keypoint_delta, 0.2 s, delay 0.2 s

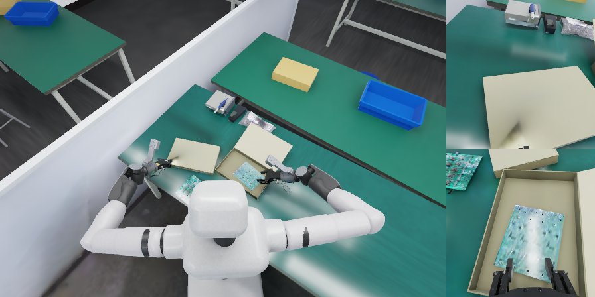R 211 1179 550, -66 69 30, 48 8 87, 46. L -296 1179 648, 43 65 63, 88 -14 -45, 0. Camera 1256, 0 85 53, 100 0 0

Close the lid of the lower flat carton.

R527504502496490519502495505 L495501510498500502497501500
